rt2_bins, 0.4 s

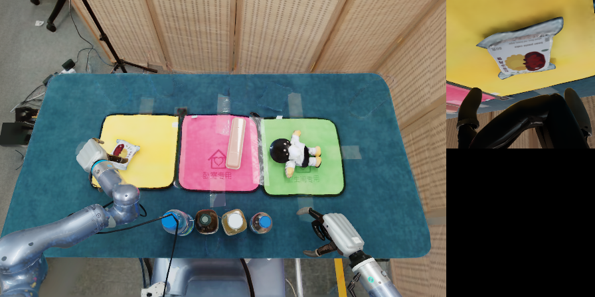R 247 -248 127, -9 90 -42, 99 10 0, 93, tips -36 80 127, -42 157 133, -48 85 91, -60 85 75, -70 83 58. L 500 352 74, 59 -39 -71, 57 82 2, 92, tips 37 72 132, 50 155 134, 49 82 87, 57 80 67, 73 82 57. Camera 234 -23 856, 34 1 -94, 1 -100 0

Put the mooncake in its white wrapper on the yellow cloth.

0 128 128 128 128 128 128 16 128 128 128 128 128 128 128 128 128 128 128 128 128 128 128 128 128 129 128 128 128 0 128 128 128 128 128 128 128 128 128 128 128 128 128 128 128
